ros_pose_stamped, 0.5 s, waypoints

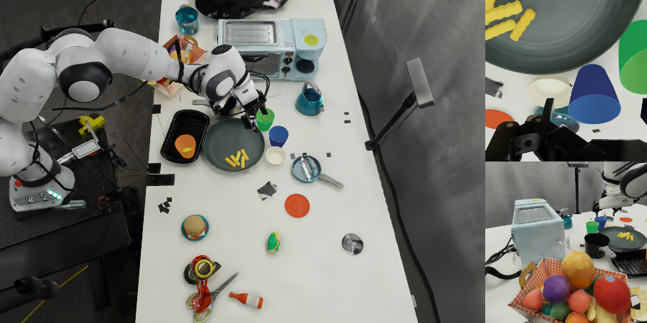R 785 -65 124, 30 -35 -89, 69 72 -5, 88. Camera 447 -711 1207, 17 42 -89, 93 -36 1
pose: {position: {x: 0.7845, y: -0.0645, z: 0.1242}, orientation: {x: 0.358, y: 0.903, z: -0.111, w: 0.211}}
gripper: {position: 0.0876}

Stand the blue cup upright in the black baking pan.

pose: {position: {x: 0.8303, y: -0.0965, z: 0.0823}, orientation: {x: 0.403, y: 0.876, z: -0.111, w: 0.238}}
gripper: {position: 0.0878}
